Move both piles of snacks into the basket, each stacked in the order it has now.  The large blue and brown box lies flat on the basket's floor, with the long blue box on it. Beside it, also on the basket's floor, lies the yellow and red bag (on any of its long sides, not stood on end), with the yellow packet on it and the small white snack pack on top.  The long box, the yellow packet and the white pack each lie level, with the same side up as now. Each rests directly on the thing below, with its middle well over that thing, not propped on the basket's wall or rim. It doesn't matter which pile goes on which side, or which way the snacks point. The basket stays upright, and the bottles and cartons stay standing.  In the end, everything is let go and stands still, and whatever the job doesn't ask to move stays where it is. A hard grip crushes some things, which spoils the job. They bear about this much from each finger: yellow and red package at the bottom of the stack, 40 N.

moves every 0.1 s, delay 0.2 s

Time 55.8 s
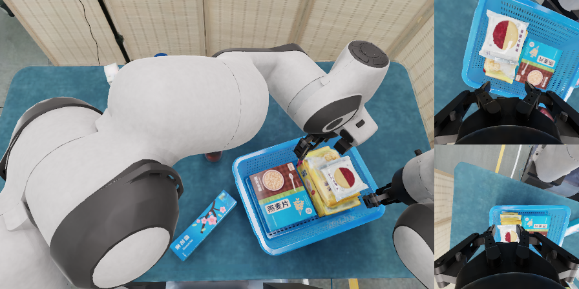C568 R588659284504600506405506468051e587571163 L559680320500599489424493435083e465570267

R489490496500498507500 L424487461503460511500
R489489496500498507500 L426485463502460511500
R489488496500498507500 L429484465502460511500
R490489497500498505500 L432485466503460511500
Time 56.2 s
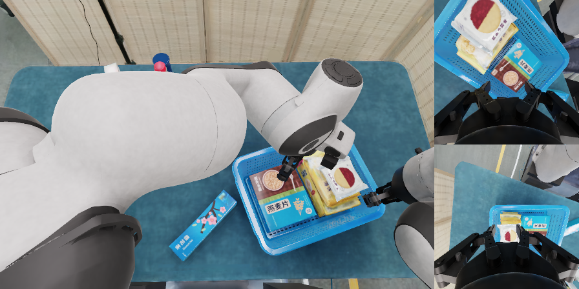C568 R587658284503600506406505467051e588572163 L541679307495599486455485412083e459559256

R493490498501498504500e514517492 L433486466503460512500
R495494498501498503500e512515493 L434489465503460513500
R495495498501499503500 L434491464504460513500
R496497498501499503500 L435495463505460513500
